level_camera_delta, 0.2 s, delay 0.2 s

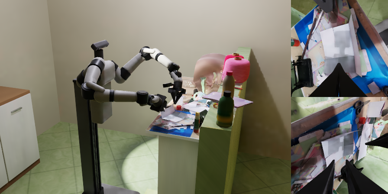R 112 660 1596, 44 68 58, 45 -73 51, 20. L 188 656 1693, -17 84 -52, -63 32 71, 0. Camera 754, 0 34 94, 100 0 0

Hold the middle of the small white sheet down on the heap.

R501502496500497496501 L501504488498501500500
